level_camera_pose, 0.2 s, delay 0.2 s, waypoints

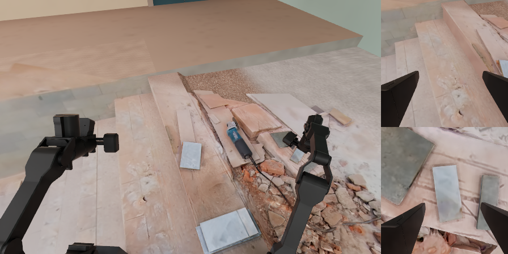R 538 784 556, 25 94 24, 66 1 -75, 73. L -338 536 451, 2 62 79, 100 0 -3, 86. Camera 828, -1 73 69, 100 1 0
R635696389525594524566501425073 L416634363502562579600500497086

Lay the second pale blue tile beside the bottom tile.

R631680381525594524566501425070
